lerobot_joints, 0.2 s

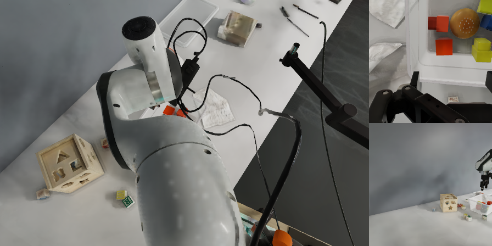R joints -20 18 -28 -103 4 125 -43, 453 -479 189, 1 -13 -99, 7 99 -13, 87. Camera 228 -170 845, 16 -34 -93, -91 -42 0
{"j1.pos": -20.0, "j2.pos": 17.6, "j3.pos": -27.6, "j4.pos": -102.8, "j5.pos": 3.7, "j6.pos": 125.3, "j7.pos": -43.4, "grip.pos": 100}

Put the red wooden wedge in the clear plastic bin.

{"j1.pos": -18.9, "j2.pos": 17.4, "j3.pos": -28.3, "j4.pos": -103.1, "j5.pos": 1.4, "j6.pos": 124.5, "j7.pos": -40.5, "grip.pos": 100}
